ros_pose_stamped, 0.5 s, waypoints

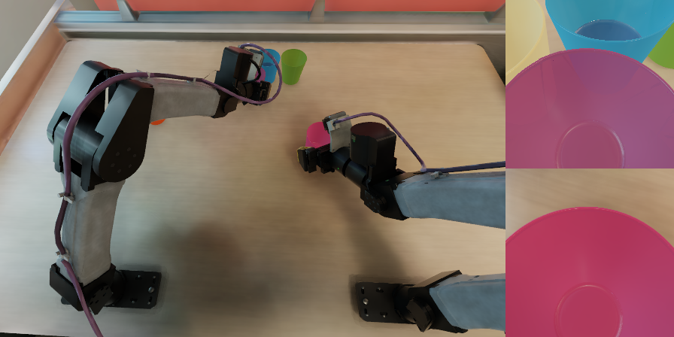R 355 -155 49, 75 33 -58, 40 -92 -1, 92. L 562 31 46, 77 -27 -57, -34 -94 -1, 68. Camera 53 -2 549, 41 4 -91, 4 -100 -2
right_pose: {position: {x: 0.3550, y: -0.1552, z: 0.0486}, orientation: {x: -0.869, y: -0.179, z: -0.451, w: 0.096}}
right_gripper: {position: 0.0921}
left_pose: {position: {x: 0.5615, y: 0.0312, z: 0.0465}, orientation: {x: 0.873, y: -0.154, z: 0.457, w: 0.075}}
left_gripper: {position: 0.0684}

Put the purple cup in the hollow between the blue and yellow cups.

right_pose: {position: {x: 0.3569, y: -0.1531, z: 0.0466}, orientation: {x: -0.869, y: -0.180, z: -0.451, w: 0.096}}
right_gripper: {position: 0.0901}
left_pose: {position: {x: 0.5635, y: 0.0313, z: 0.0465}, orientation: {x: 0.871, y: -0.156, z: 0.459, w: 0.075}}
left_gripper: {position: 0.0678}
